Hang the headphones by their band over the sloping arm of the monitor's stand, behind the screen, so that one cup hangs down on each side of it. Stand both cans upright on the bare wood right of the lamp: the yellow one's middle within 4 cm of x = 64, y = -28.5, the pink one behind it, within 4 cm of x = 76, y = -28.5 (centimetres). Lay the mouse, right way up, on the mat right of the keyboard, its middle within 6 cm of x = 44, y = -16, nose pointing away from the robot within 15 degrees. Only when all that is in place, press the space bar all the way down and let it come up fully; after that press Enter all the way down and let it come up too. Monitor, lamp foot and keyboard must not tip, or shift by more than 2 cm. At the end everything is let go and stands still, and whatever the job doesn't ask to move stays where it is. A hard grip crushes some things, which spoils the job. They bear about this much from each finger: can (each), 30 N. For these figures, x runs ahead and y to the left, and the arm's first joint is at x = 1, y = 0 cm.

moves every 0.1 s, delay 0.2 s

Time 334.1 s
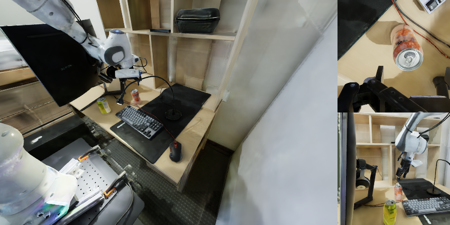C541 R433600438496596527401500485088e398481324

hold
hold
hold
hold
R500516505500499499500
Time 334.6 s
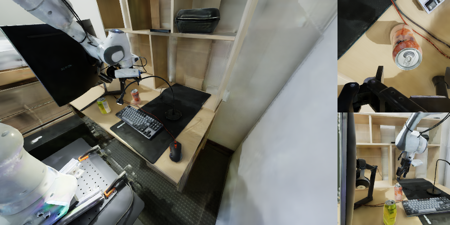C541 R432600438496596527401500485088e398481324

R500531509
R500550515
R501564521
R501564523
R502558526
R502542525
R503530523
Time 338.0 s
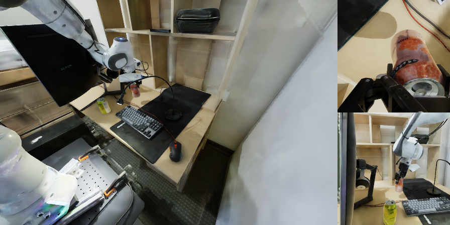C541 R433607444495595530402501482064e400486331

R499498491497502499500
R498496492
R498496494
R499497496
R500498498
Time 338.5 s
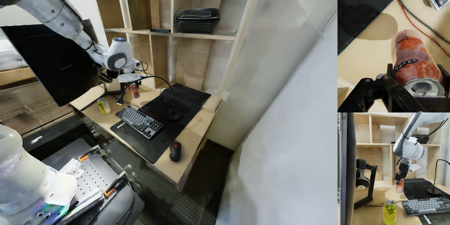C541 R432608442496596528401501483064e400486330

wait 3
R500501501
R500501502
R500501502
R500501502
R500501502
R500501502
R513491499500502500500
R525482497500504500500
R545465493500507500500
R559451489501509500500
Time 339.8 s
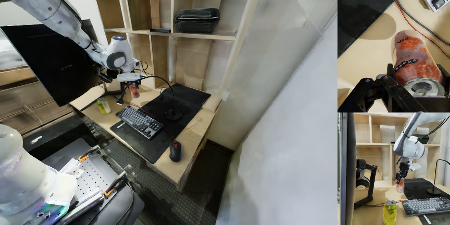C541 R433606441497596527401501485064e400484328

R570440486501511501500
R575435484501512501500
R577435483500512501500
R577438483500512501500
R578444483500512501500
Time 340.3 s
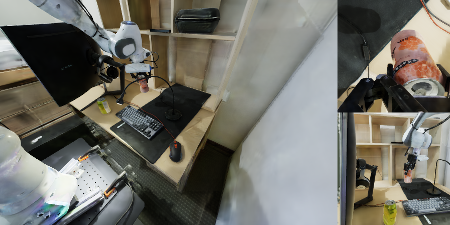C541 R456589436501596527400502497064e404481323

R580448483500513501500
R583454482500513501500
R585458481500513500500
R589467479500513500500
R592476479500513500500
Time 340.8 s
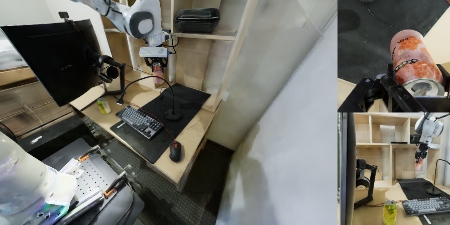C541 R486568426504596527401501513064e410479318

R593490477500513500500
R594500476501512500500
R590518476501513501500
R587531476502512501500
R580549477502512501500
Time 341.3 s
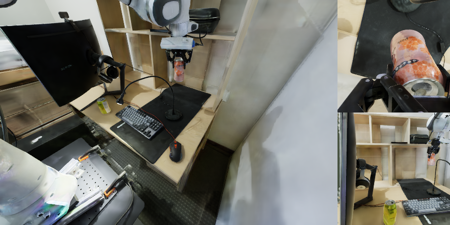C541 R519559411510596525405502531064e420484319

R574561478502512501500
R567572481502511500500
R562578483503511498500
R554583487503510497500
R548586489504510497500
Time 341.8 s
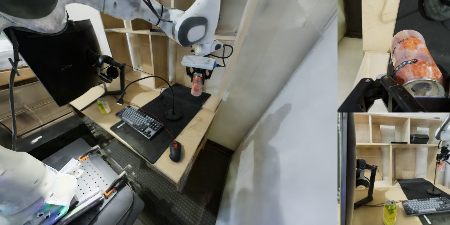C541 R544578396512597521412500548064e434496323

R537582495504507497500
R529578501504505498500
R521567506504502498500
R516558510505501498500
R514543511505500497500
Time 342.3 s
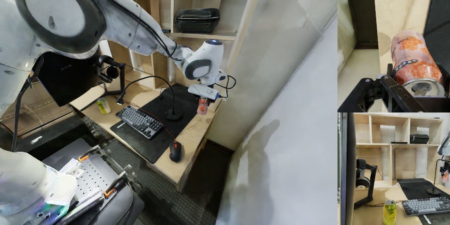C541 R555609389514597518419501558064e443510327

R513533511505499497500
R512519510505498497500
R512509509505498498500
R511503508505498498500
R511501508505498498500
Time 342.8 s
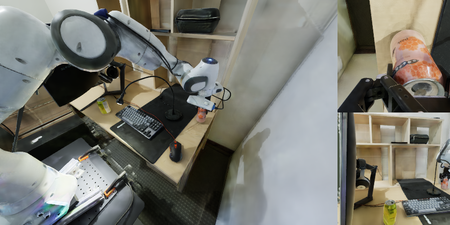C541 R556624389515597518420502559064e447518330

R509502507505498498525
R508503507505498498525
R508504505504499498523
R506503503502499499514
R504502502501499499506
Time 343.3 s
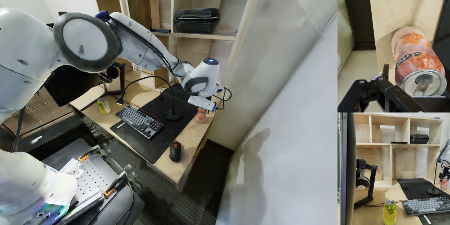C541 R558624391516597521419501559079e447519329

R501501502
hold
hold
hold
hold
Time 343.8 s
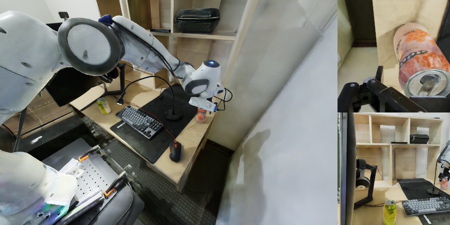C541 R560625391517596522418501558089e448521329

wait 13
R500499498
R500499498
hold
hold
hold
hold
R496484496
R494469493
R488448488
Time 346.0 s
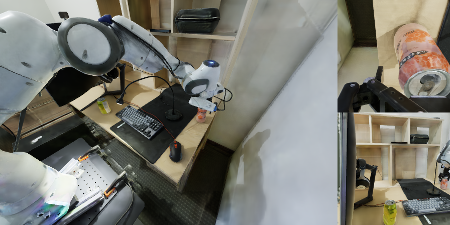C541 R560624391517596522418501558089e448520329

R482434485
R466423485500498502500
R452419485499497503500
R437420490498495503500
R427422495498494504500
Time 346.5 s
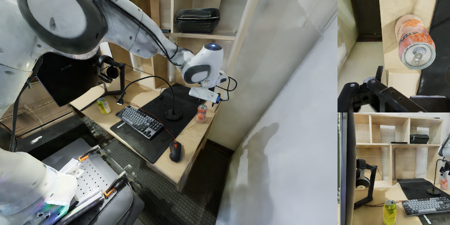C541 R558605389519595524419502558089e441507326

R419430506498495504500
R416437514498496503500
R415453528498496503500
R415465538498496502500
R418482546498497502500
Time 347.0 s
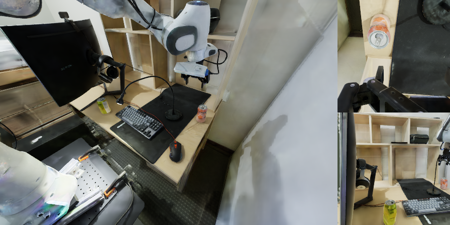C541 R534577393517595525414501552089e424486318

R421493550497498501500
R420503545498498500500
R419508540498498499500
R417511528499498499500
R414512519500498498500
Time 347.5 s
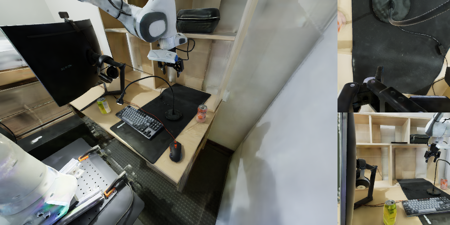C541 R501571412512596525411499546089e411478314

R412513508500498498500
R410513501501497498500
R408514495501497499500
R409514490
R410515487501498499500
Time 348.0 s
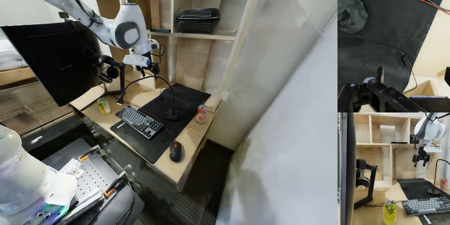C541 R467579420511597524409500540089e402474309

R411515485502498498500
R411515485502498498500
R412515485502498499500
R412515487502498499500
R413515488502498499500
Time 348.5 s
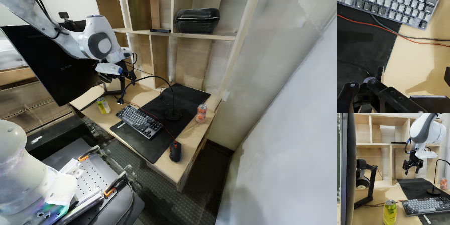C541 R430588415509597524406500535089e396470300

R414515490502498499500
R414516491
R423514494502499499500
R431512496
R450508501502500499500
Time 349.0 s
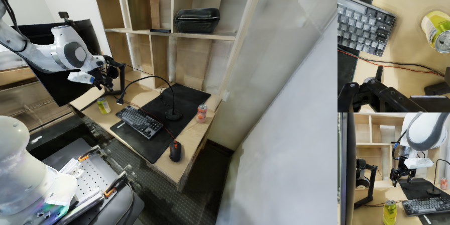C541 R395596409508597524405500530089e392468296

R464506505
R482503509
R493501512502502499500
R499500513
R501499513
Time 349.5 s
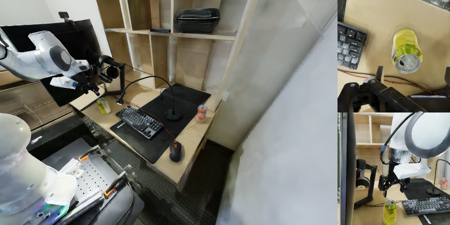C541 R377600405508597525404501527089e389468296

R501499513
R501499513
R501500513
R501500511
R502500509
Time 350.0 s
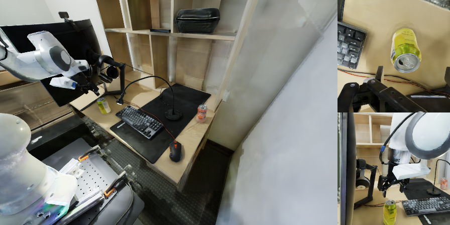C541 R376600405508596525404501528089e388469297

R502500505
R501500502
hold
hold
R500499498
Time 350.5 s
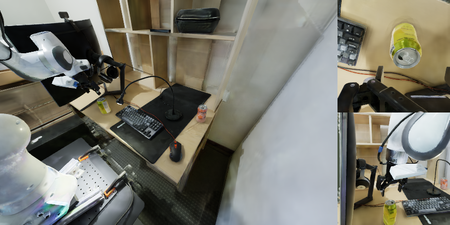C541 R377600408509596526404501529089e388469299

R500499498
R501499498
R501499498
R501499498
R500499498
R500499498
R502508500500493500500
R504518502500487500500
R506534506500482500500
R508549510500480501500
R506556514499485501500
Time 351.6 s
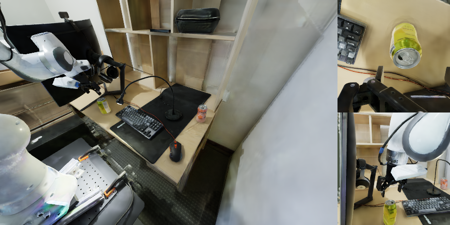C541 R377601408508596527403501523089e388470301

R504557516499490501500
R501548516500495500500
R499538517500497500500
R500527516
R501520515
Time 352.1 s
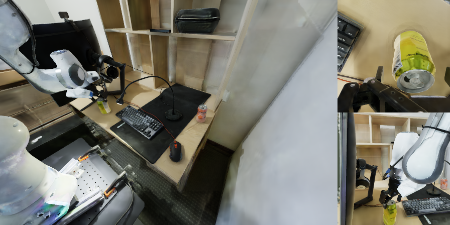C541 R379618410503596527401501510089e387475314

R502512512
R502508509
R502505507
R502503506
R502503506501498499475
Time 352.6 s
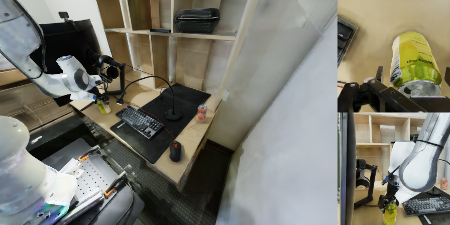C541 R379624413503596526401500510089e387478320

R502503506501498499475
R501503505501498499477
R500503503500498500487
R499502502
hold
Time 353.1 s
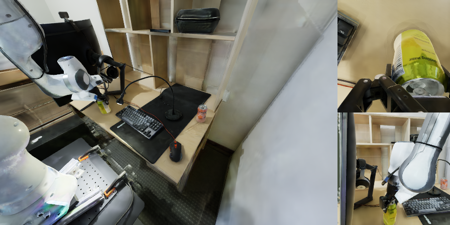C541 R379624414503596527400501509066e386479321

R499502499
R499502498
R499502498
R499502498
R499502498
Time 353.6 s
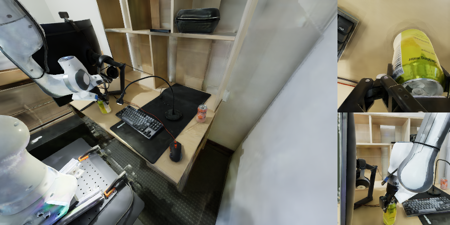C541 R379624415503596528400501508064e386479322

R500502498
R500492496
R500482494
R500466490
R500449487
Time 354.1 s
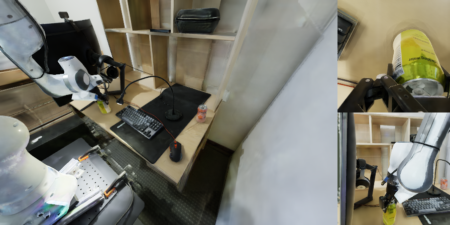C541 R379624415502596528400500508064e387479321

R502443485
R504443482
R505457482
R505472483
R505483486
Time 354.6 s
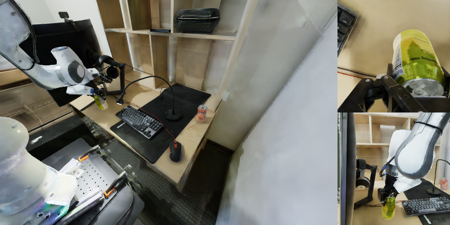C541 R377613414502596527400500508064e388475313

R505489489
R505491491
R505490492
R504490493
R503491494
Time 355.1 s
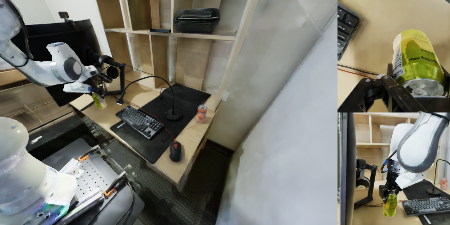C541 R378609412502596527400500508064e388472308

R501494496
R501497498
hold
R500502501
R500503502
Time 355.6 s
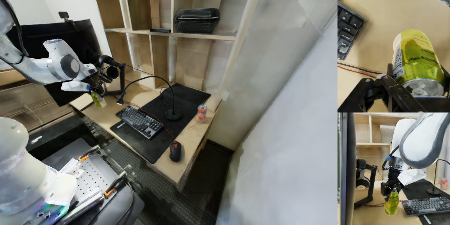C541 R379606410503596527400501508064e388471305

R500503502
R500502503
R500502503
R500502503
R500502503
R500502503
R500502503
R500501503
R500500503
R500499503
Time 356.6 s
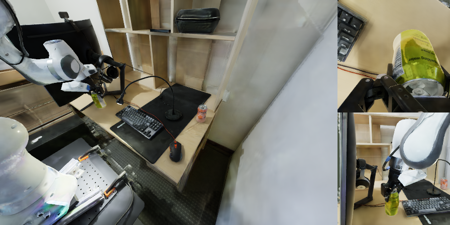C541 R379607410503596527400501508064e388471305

R500499502
hold
hold
hold
hold
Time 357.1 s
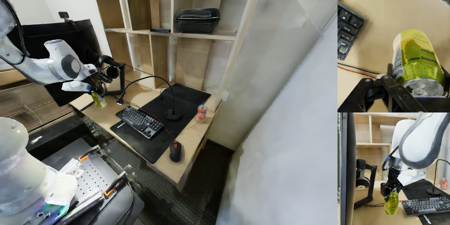C541 R379607410503596527400501508064e389471305

R513494501501502500500
R527487502501504500500
R549476503501507500500
R565466503500509500500
R577458501500511500500
R582453499499512500500
R582452498499512500500
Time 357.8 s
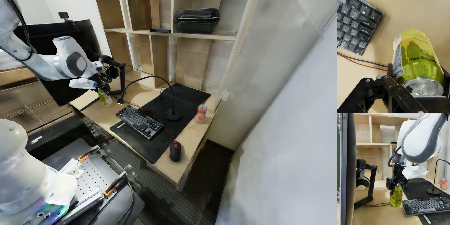C541 R393602413505596528401500515064e391470303

R581453498499512500500
R580454499498512500500
R580455500498513501500
R580456501498513501500
R580456502499513501500
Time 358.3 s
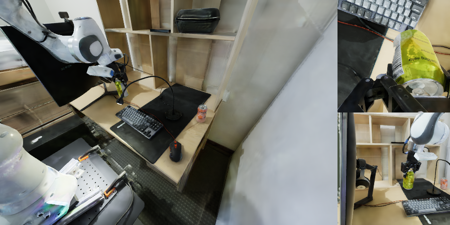C541 R426586414510596527405501531064e396469297

R580457503499512501500
R581459504498512501500
R582461507498512501500
R583462509498513501500
R585465509498513501500
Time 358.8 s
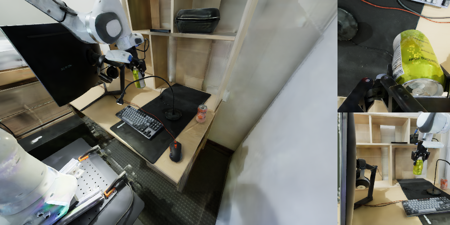C541 R458569414514596526411500546064e400469296

R586466509497514501500
R589472504497515501500
R592478501497515501500
R592492491498517501500
R592503483498518501500
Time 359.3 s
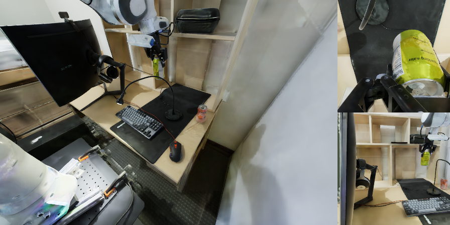C541 R490555414518596523421500561064e407473305

R584521471498518501500
R576534462498519501500
R561548455498518501500
R551555451499518501500
R540562449500517500500
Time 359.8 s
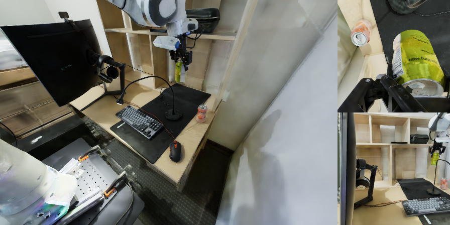C541 R521560403522596517436500577064e417479314

R530567446501517500500
R524570444501516499500
R520571443502516499500
R517571446502515500500
R515570450501514500500
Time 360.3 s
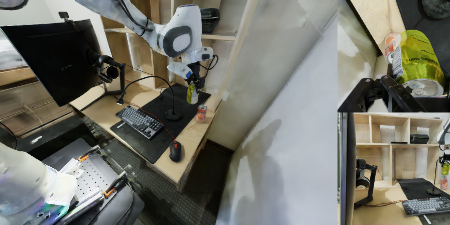C541 R537584383524596512451501587064e425484316

R511568463501510500500
R507567476501507499500
R503560490502504499500
R500554498
R499541502
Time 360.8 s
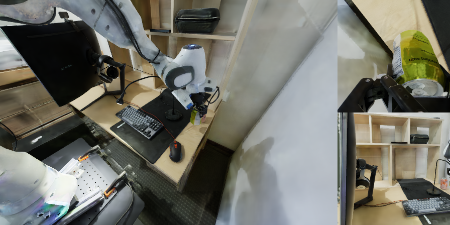C541 R542610366525597508463501593064e432490319

R500530503
R501515503
R502505503
R502499503
R502499503
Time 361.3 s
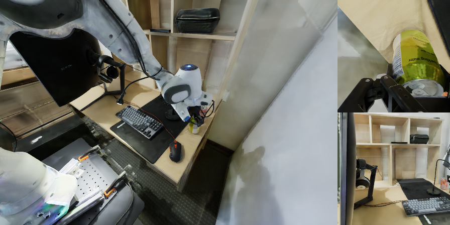C541 R541624365525596508465501594064e436497323

R501499504501500500525
R501499503501500500525
R501499502501500500524
R500500501500500500514
R500500500500500500506
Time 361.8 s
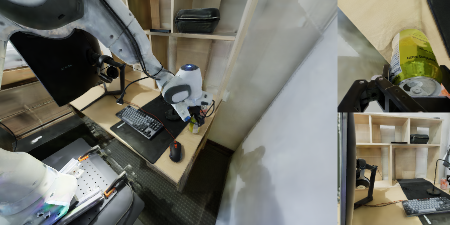C541 R542624366525596509465500594079e437497322

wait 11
R496487498
R492473497
R484455491498496500500
R474442484497493502500
R460456471492481506500
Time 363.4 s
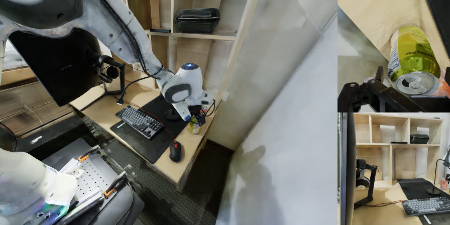C541 R543622366526596510464500593089e436496321

R451475461489471510500
R447494453486463512500
R449505450484460513500
R451510451484458513500
R452510454484457513500
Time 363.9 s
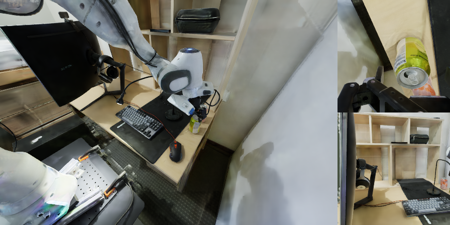C541 R534611358519598506438507579089e430486314

R453508456485457513500
R454506456485458513500
R458504460487462512500
R461503463488467510500
R467500470491474508500
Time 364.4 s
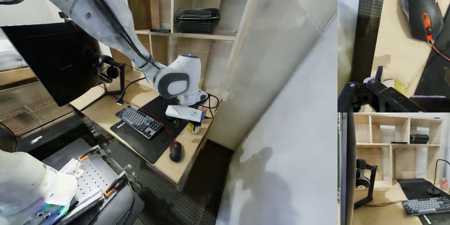C541 R520616342505600492406507534089e429483309

R472499475493480507500
R479496482496488505500
R485494487497494504500
R488493490498498503500
R490493491
